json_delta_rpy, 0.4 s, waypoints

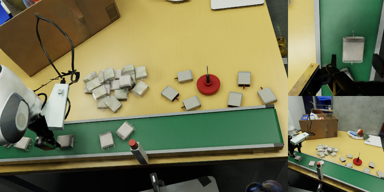R 507 205 91, 0 0 -100, -100 4 0, 64. Camera 109 -225 871, 53 16 -84, -6 -97 -22

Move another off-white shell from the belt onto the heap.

{"arm": {"position": {"x": -0.1, "y": -0.9, "z": -11.1}, "rotation": {"roll": -0.4, "pitch": -0.1, "yaw": -0.7}, "grip": 0.73}}
